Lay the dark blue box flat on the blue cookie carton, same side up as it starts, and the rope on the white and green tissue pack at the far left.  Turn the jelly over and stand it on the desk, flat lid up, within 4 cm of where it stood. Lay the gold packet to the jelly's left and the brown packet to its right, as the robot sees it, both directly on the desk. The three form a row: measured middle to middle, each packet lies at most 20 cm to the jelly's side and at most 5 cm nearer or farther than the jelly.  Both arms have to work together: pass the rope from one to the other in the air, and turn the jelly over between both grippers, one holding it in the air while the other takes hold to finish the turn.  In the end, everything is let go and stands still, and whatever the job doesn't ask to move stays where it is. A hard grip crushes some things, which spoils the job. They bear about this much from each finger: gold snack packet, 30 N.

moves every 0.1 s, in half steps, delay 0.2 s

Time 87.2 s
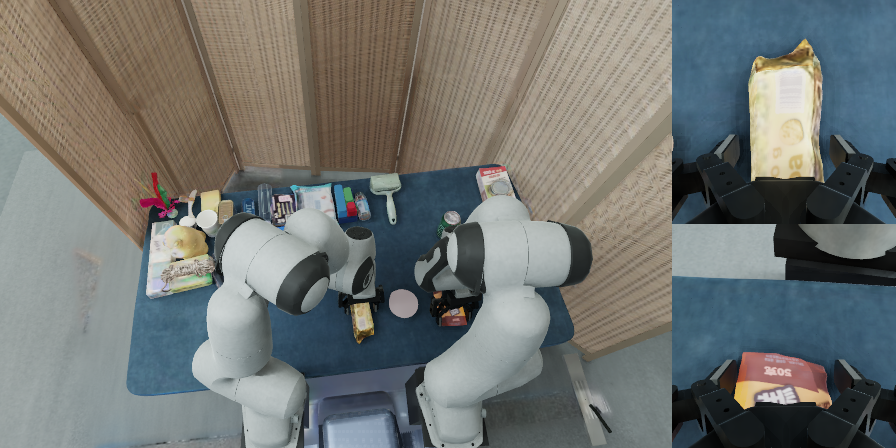C560 R584808341508585448402499482085e571648323 L513809351503594466401499489080e469653323

R502430516 L490394529
R502428531 L485390540
R503426541501498492500 L482390546
R506426549501498492500 L478392548
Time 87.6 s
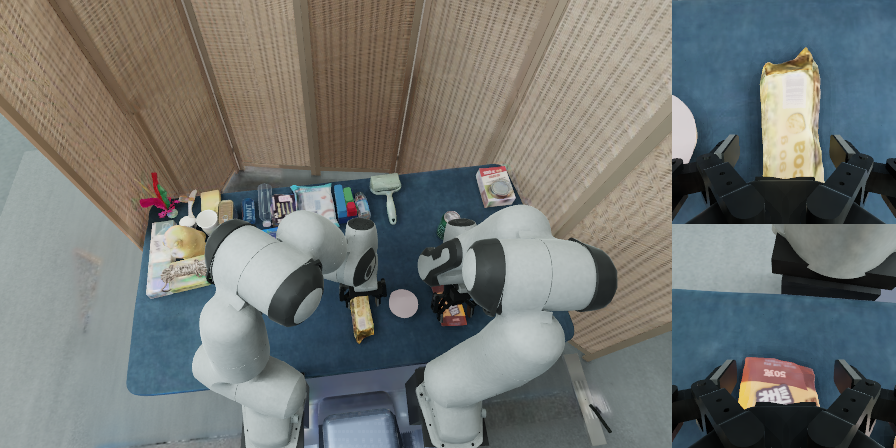C560 R583799342506585448402496482085e575645313 L514800354504594465401500489080e466649318

R507426555501498490500 L478396548
R507428557499498490500 L481404542
R507428557499498490500 L481412538
R504444547499496490500 L483436522
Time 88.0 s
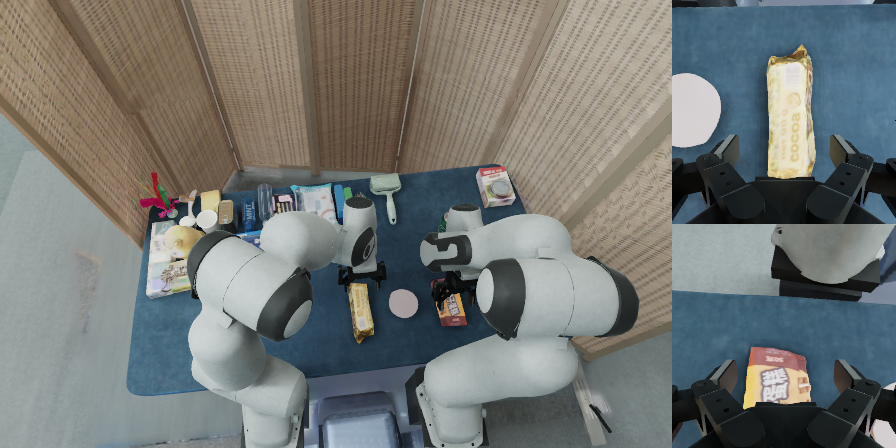C560 R582789348505585448402495483085e578643304 L513786362504594466401500489080e462646311

R504460535499496490500 L485458508
R501474524499496490500 L484474496
R500480518497496490500 L485482490
R500482518497496490500 L485482490
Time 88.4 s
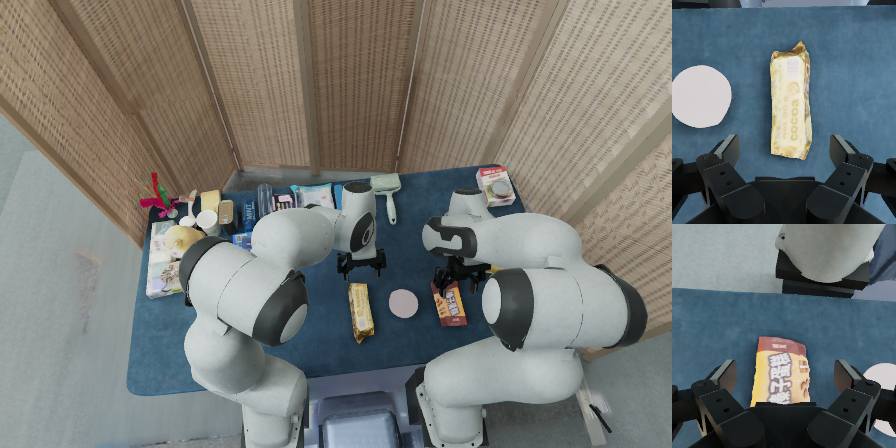C560 R583780354505586449402495483085e579643300 L513779367505594466401501489080e460645309

R500480518497498490500 L485482490
R500484516499498490500 L487482492
R500488514499498490500 L491484495
R501492510499498490500 L493490495
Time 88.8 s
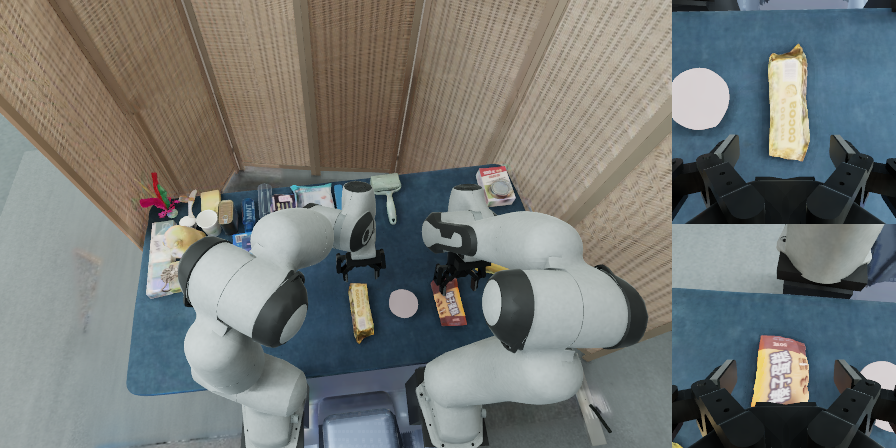C560 R583778355505585448402495482085e579642300 L512778367504594465401500489080e460645308

R501494508499498490500 L497498494
R501494508499498490500 L499504494
R501494508499498490500 L500506496
R501496508499498492500 L502504498
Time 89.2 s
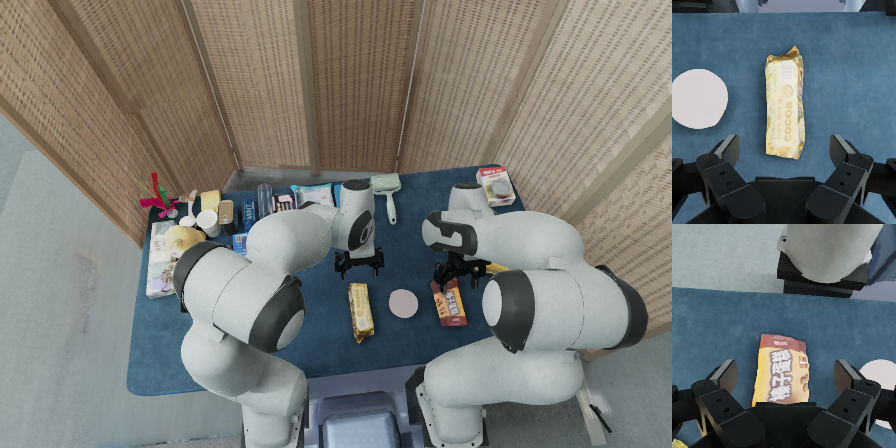C560 R583778355505586448402496482085e579642299 L511776366503594466401499489080e459645306

R503498506499498494500 L502504502
R506500503 L502502504
R506502501 L502502504
R504504500 L503502504
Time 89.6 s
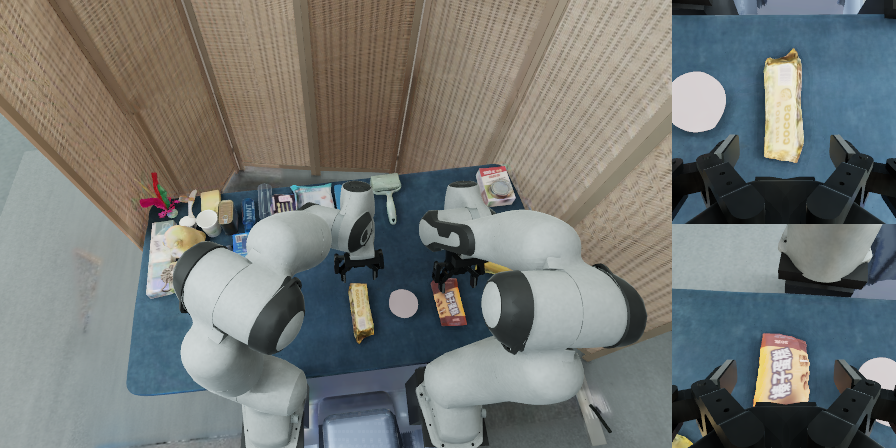C560 R582777356508585449402499482085e579642299 L511777365503594465401499489080e459645306

R504504500 L504502502
R502504500
R502504500
R502504500
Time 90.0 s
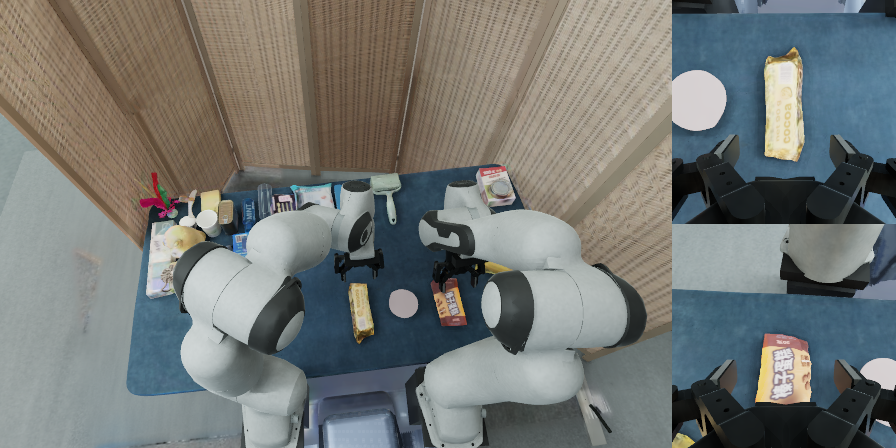C560 R583777356509585448402499482085e579642300 L511777366503594466401499489080e459645306

R502504500
R502504500
hold
hold
hold
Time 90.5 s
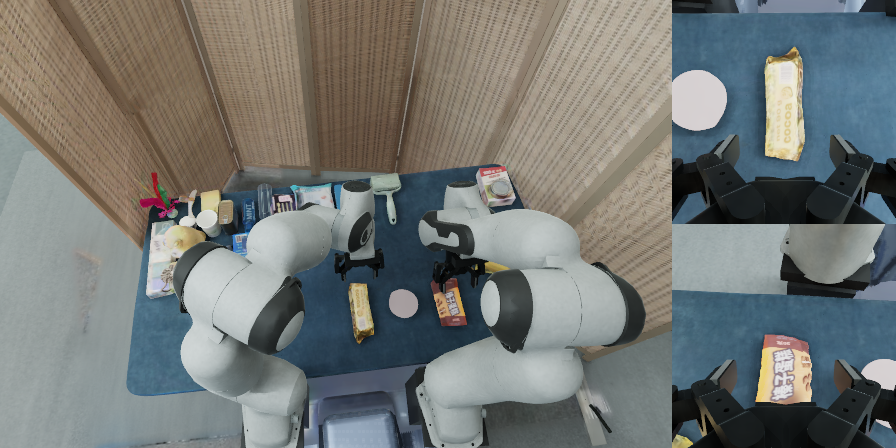C560 R583777356509585448402500482085e578643300 L511777366503594466401499489080e459645306

hold
hold
hold
hold
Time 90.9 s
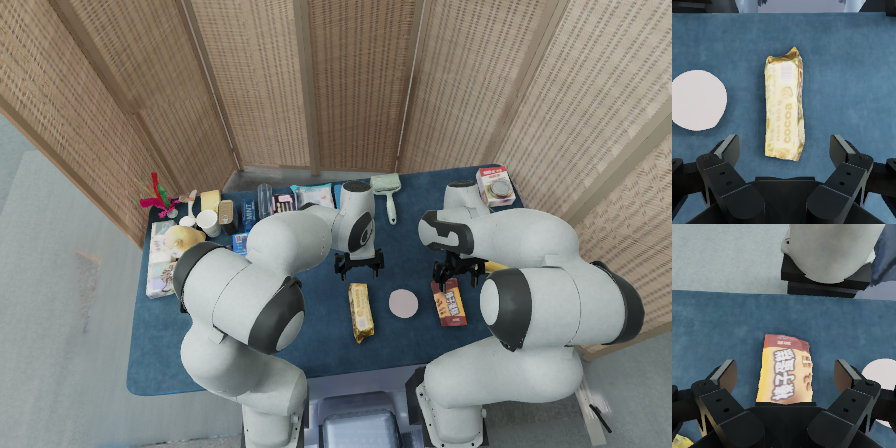C560 R583777356510585448402500482085e578643301 L511777366503594466401499489080e459645306

hold
hold
hold
hold
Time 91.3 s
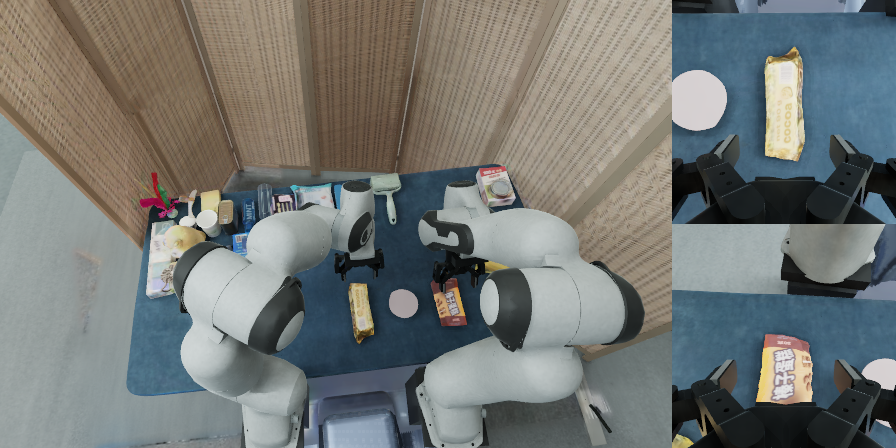C560 R583777356510585448402500482085e578643301 L511777366503594466401499489080e459645306

hold
hold
hold
hold
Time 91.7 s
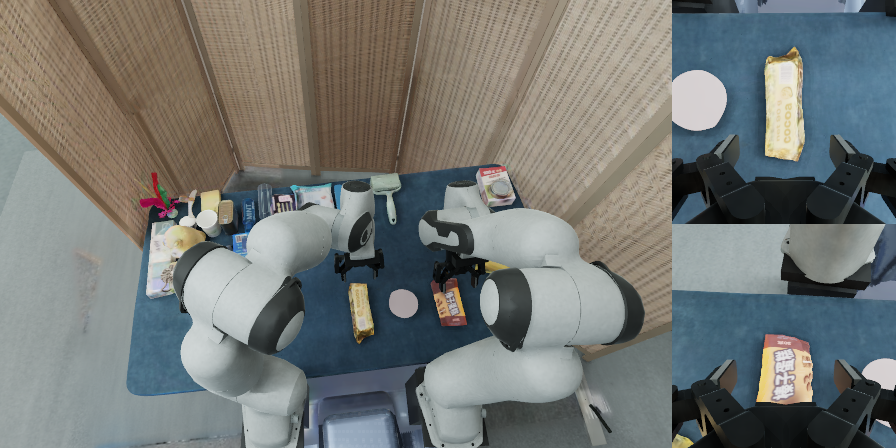C560 R583777356509585448402500482085e578643301 L511777366503594466401499489080e459645306

hold
hold
hold
hold
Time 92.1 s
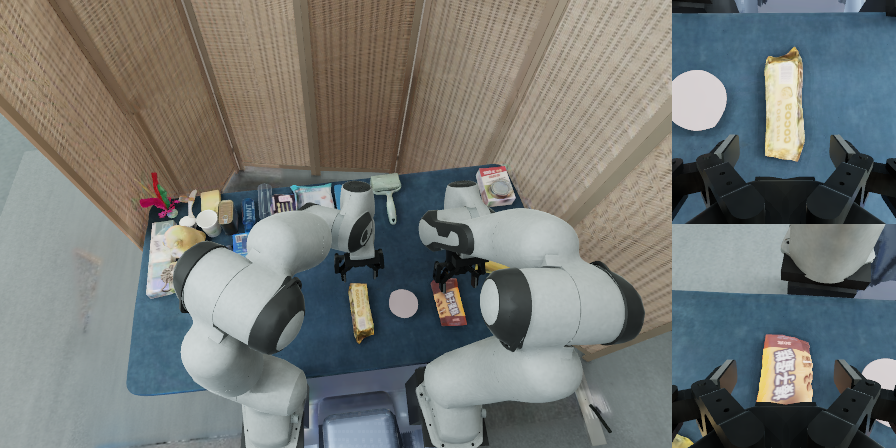C560 R583777356509585448402500482085e578643301 L511777366503594466401499489080e459645306

done
